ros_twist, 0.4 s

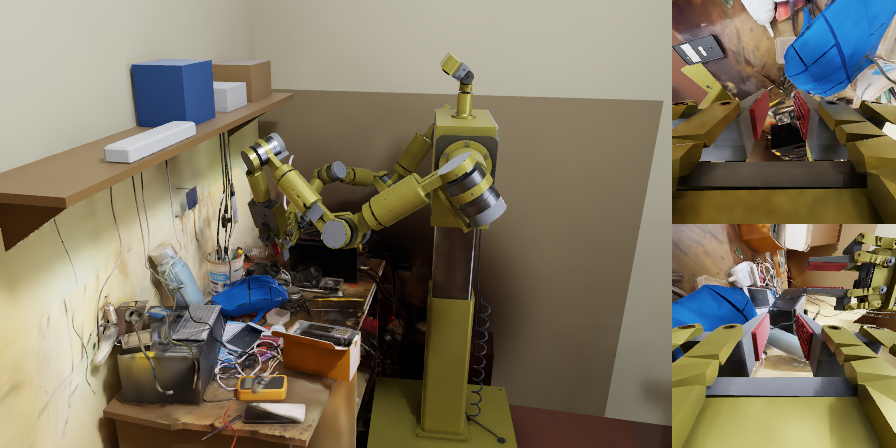R 545 79 227, 24 88 -41, 10 39 91, 30. L 518 182 242, -11 -39 -92, 92 -40 6, 27. Camera 126 1768 928, 13 -93 -34, -99 -14 0

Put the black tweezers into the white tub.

right_twist: {linear: {x: 0.000, y: -0.029, z: 0.001}, angular: {x: 0.00, y: 0.00, z: 0.00}}
right_gripper: {position: 0.030}
left_twist: {linear: {x: 0.000, y: 0.000, z: -0.002}, angular: {x: -0.16, y: -0.51, z: -1.21}}
left_gripper: {position: 0.029}
